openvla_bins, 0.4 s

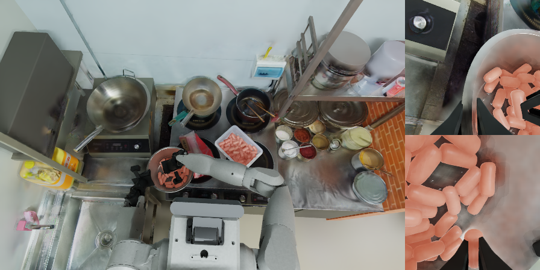R -211 193 1366, -52 39 76, -76 19 -62, 9. L -297 201 1336, 11 -49 87, 94 -24 -25, 13. Camera 1408, 2 -40 -92

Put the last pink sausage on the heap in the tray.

150 118 102 85 176 198 18 128 128 128 128 128 128 23
